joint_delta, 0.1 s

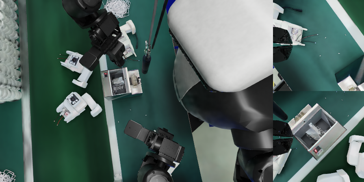R joints 80 -125 -72 -121 -133 63 -38, 287 -159 186, -5 15 -99, 71 -69 -14, 2. L joints 107 111 85 -145 147 46 76, 171 174 178, -2 -5 -100, -58 -81 5, 2. Camera 245 91 894, -3 -16 -99, -99 15 0

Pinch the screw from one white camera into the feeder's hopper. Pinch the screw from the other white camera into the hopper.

R503481520503405406419498 L469538478508520451511498
